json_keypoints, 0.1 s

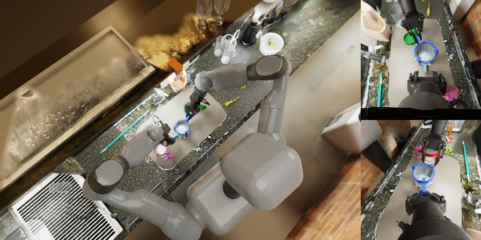R 396 -132 51, -19 46 -87, 93 38 0, 12. L 373 12 55, -2 -35 -94, -100 4 1, 59. Camera 132 133 1272, 23 -18 -96, -62 -79 0
{"right": {"points": [419.1, -186.6, 155.2, 381.5, -138.0, 50.9, 411.1, -125.9, 50.8]}, "left": {"points": [374.8, 53.5, 168.0, 333.0, 13.3, 55.7, 412.2, 10.4, 55.3]}}

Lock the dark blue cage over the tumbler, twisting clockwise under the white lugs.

{"right": {"points": [418.2, -187.2, 149.3, 386.6, -136.4, 44.8, 405.1, -128.9, 44.8]}, "left": {"points": [373.2, 54.0, 166.4, 343.2, 13.2, 54.2, 398.4, 11.2, 53.7]}}
